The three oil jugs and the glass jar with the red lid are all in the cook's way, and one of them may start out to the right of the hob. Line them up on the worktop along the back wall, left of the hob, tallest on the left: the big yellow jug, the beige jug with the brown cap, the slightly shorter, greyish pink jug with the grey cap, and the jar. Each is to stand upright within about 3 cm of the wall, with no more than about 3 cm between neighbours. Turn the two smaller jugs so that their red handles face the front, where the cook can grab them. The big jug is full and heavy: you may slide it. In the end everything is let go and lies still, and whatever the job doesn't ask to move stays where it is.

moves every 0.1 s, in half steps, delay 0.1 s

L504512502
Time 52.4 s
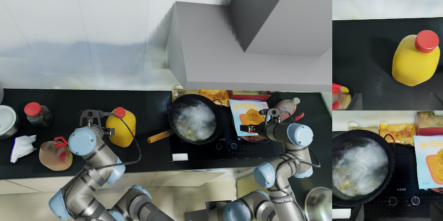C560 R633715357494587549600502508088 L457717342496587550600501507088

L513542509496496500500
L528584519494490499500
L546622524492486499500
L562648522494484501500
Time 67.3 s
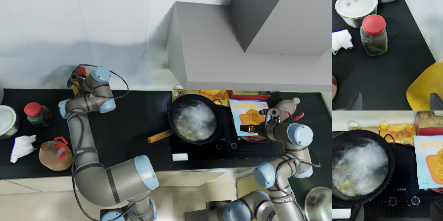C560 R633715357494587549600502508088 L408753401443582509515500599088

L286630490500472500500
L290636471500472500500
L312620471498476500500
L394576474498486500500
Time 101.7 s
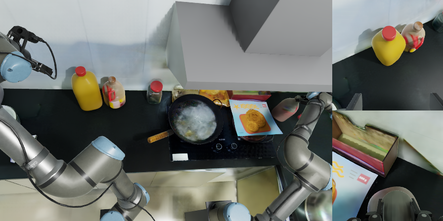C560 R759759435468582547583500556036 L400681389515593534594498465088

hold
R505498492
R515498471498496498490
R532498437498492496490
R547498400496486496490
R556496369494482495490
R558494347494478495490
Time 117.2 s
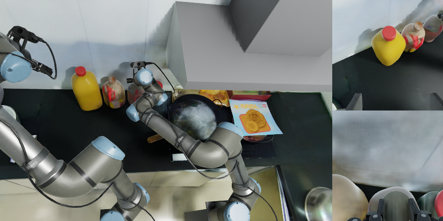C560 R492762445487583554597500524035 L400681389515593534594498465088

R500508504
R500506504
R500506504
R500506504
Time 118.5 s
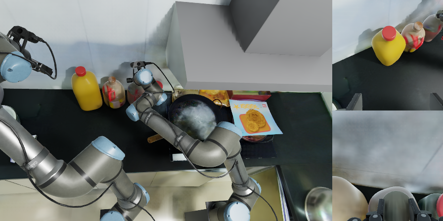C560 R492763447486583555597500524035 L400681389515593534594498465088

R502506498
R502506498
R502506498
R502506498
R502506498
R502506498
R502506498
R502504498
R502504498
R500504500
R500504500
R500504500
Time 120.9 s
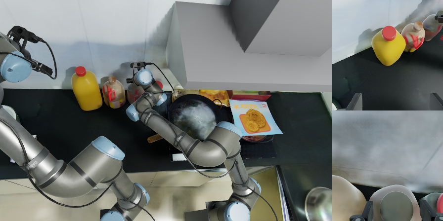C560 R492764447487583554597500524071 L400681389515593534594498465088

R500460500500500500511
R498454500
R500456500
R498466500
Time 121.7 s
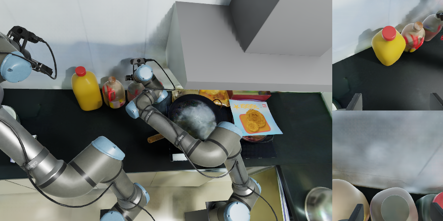C560 R492757447487583554597500523088 L400681389515593534594498465088

R500490498
R500490498
R500496500
hold
R502486482
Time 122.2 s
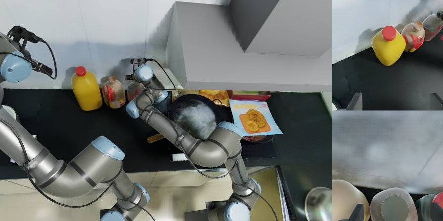C560 R492756447487583554597500523088 L400681389515593534594498465088

R508460434
R522428371
R542412325
R562416313
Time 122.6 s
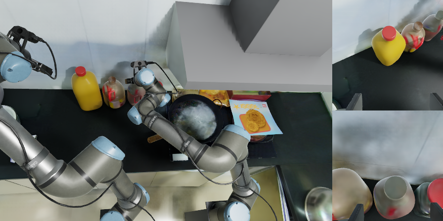C560 R494749432487583554597500523088 L400681389515593534594498465088

R568438334
R553464386
R525486448
R507498489
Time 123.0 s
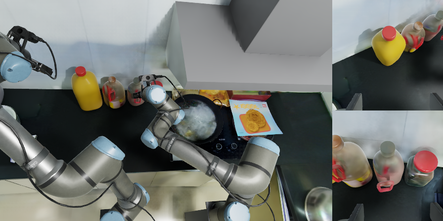C560 R505738406487583554597500523088 L400681389515593534594498465088

hold
hold
hold
hold
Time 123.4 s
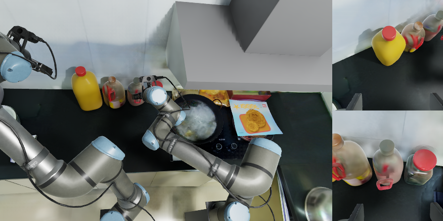C560 R505738405487583554597500523088 L400681389515593534594498465088

hold
hold
hold
hold
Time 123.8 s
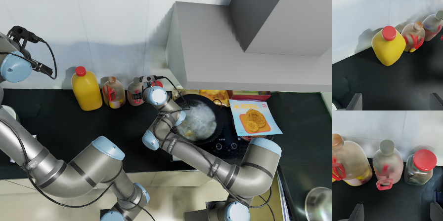C560 R505738405487583554597500523088 L400681389515593534594498465088

hold
hold
hold
hold
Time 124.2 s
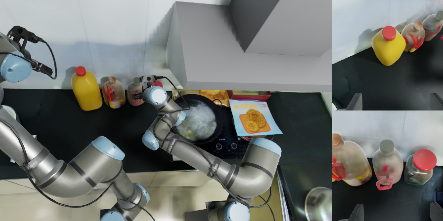C560 R505738405487583554597500523088 L400681389515593534594498465088

done
